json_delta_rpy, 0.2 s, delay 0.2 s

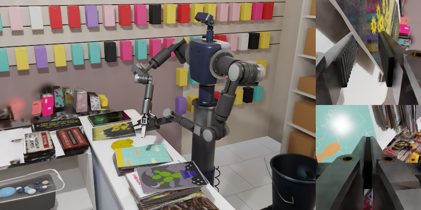R 493 199 181, 33 56 -76, 38 66 64, 0. L 427 -215 38, 60 -69 -41, 26 -31 91, 24. Camera 948 1676 922, -32 -88 -34, -94 34 0

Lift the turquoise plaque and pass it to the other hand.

{"right": {"grip": 0.01}, "left": {"position": {"x": -7.6, "y": 8.3, "z": 1.5}, "rotation": {"roll": -0.2, "pitch": 0.1, "yaw": 0.2}, "grip": 0.35}}
